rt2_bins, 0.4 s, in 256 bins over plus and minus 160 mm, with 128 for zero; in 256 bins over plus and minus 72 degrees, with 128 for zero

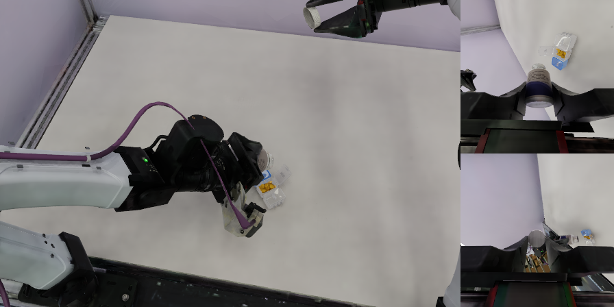R 448 -44 301, 20 88 -43, -16 -40 -90, 38. L 263 42 109, 45 -68 -58, -35 46 -82, 50. Camera -112 8 699, 54 10 -84, 17 -99 -1

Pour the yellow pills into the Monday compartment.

0 128 128 128 128 128 128 255 157 133 148 106 144 133 234
